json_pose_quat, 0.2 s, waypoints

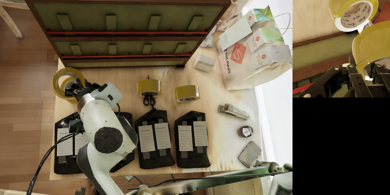R 697 63 160, 59 43 -68, -27 90 34, 23. Camera 469 -108 899, 28 -9 -96, 14 -98 13
{"arm": {"position": [0.697, 0.063, 0.160], "rotation": [0.339, -0.068, 0.915, 0.209], "gripper": 0.023}}

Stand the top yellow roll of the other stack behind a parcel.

{"arm": {"position": [0.696, 0.063, 0.158], "rotation": [0.339, -0.068, 0.914, 0.211], "gripper": 0.006}}
